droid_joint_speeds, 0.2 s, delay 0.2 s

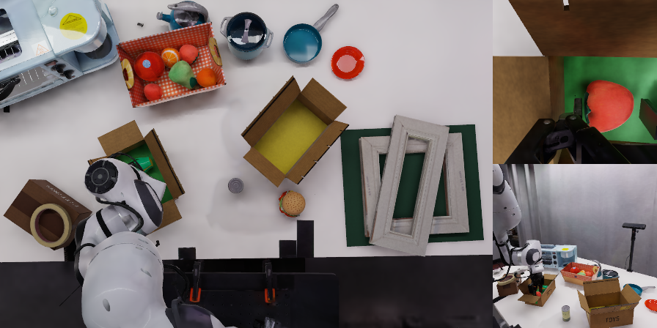R joints 22 27 5 -133 -6 154 97, 429 232 41, -9 -5 -99, 89 44 -10, 61. Camera 441 -23 1165, 6 -2 -100, 0 -100 2

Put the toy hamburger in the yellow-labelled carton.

[0.01, -0.21, 0.01, 0.00, 0.06, -0.21, -0.04, 0.31]
